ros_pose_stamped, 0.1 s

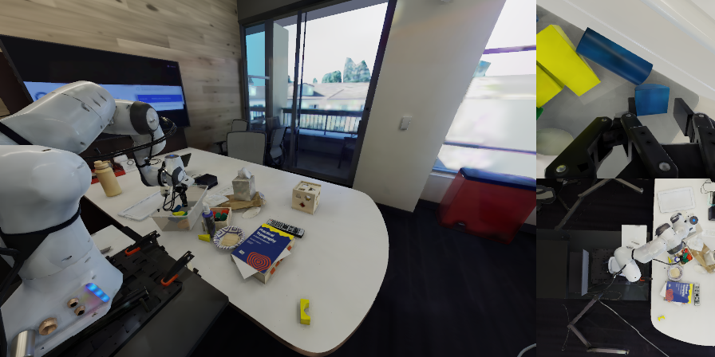R 545 403 25, 9 15 -99, 50 85 17, 44. Camera -6 -540 655, 78 45 -44, 49 -87 -1
pose: {position: {x: 0.5448, y: 0.4029, z: 0.0255}, orientation: {x: 0.264, y: 0.961, z: 0.083, w: 0.025}}
gripper: {position: 0.0435}

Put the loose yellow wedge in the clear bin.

pose: {position: {x: 0.5398, y: 0.3972, z: 0.0890}, orientation: {x: 0.294, y: 0.953, z: 0.069, w: 0.027}}
gripper: {position: 0.0416}
